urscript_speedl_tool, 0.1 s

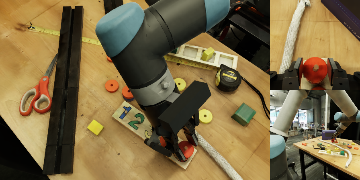R 99 471 110, 44 79 -43, -70 0 -71, 33. Camera 538, -1 89 46, 100 1 0

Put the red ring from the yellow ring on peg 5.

speedl(in_tool([-0.006, 0.000, 0.008, 0.00, 0.00, 0.00]), a=5)
rq_move(195)
